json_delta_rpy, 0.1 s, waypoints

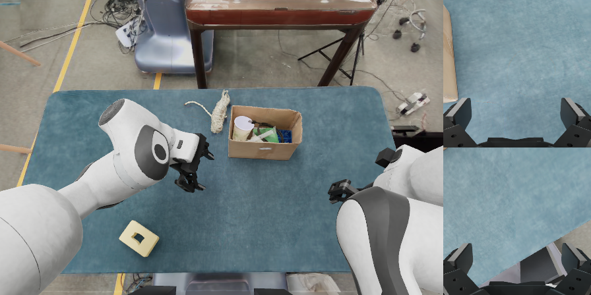R 322 -325 304, 0 0 -100, -53 -85 0, 85. L 441 18 184, -11 -51 -85, -97 25 -3, 85. Camera 235 -34 863, 39 1 -92, 2 -100 -1

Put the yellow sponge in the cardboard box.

{"right": {"position": {"x": -0.1, "y": 0.5, "z": 0.7}, "rotation": {"roll": 0.0, "pitch": 0.0, "yaw": 0.1}}, "left": {"position": {"x": -16.8, "y": 19.0, "z": -7.6}, "rotation": {"roll": 0.1, "pitch": -0.1, "yaw": -0.1}}}
